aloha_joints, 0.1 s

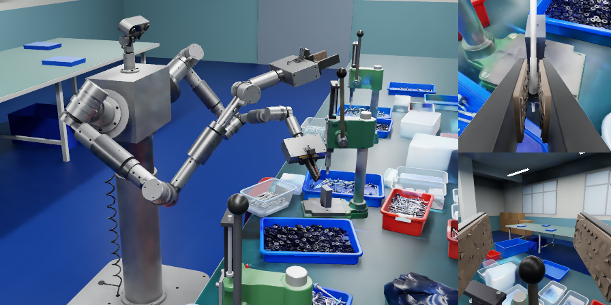R joints 151 -76 -91 -90 44 34 6, 734 -86 571, 74 62 26, 64 -77 0, 59. L joints 51 93 -69 -88 -38 52 7, 691 94 115, 51 -65 -56, -80 -60 -3, 7. Torso joints 142. Base. Camera 953 -1725 863, -29 89 -34, 95 31 0
[0.888, 1.619, -1.213, -1.532, -0.667, 0.916, 0.130, 0.09, 2.632, -1.324, -1.591, -1.578, 0.763, 0.586, 0.113, 0.76, 0.142, 0.000, 0.000, 0.000]

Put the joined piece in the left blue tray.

[0.834, 1.589, -1.205, -1.509, -0.696, 1.019, 0.111, 0.05, 2.631, -1.324, -1.591, -1.578, 0.763, 0.586, 0.113, 0.76, 0.142, 0.000, 0.000, 0.000]
